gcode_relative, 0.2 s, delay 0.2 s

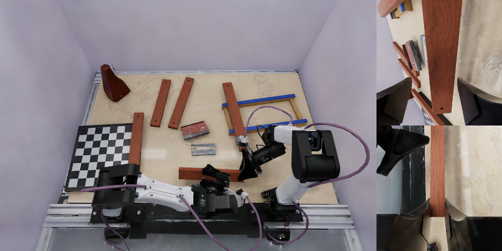R 133 -179 67, -27 85 -45, 81 -5 -58, 20. L 123 -59 95, 73 -33 -60, -62 5 -78, 76. Camera -159 -1 963, 51 2 -86, 0 -100 -3

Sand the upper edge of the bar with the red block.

T1 G91 G1 X5.2 Y0.8 Z-1.0 A-1.2 B-9.8 C-0.4 S0.0
T2 G91 G1 X49.0 Y1.4 Z16.8 A-11.0 B7.3 C-3.2 S86.3
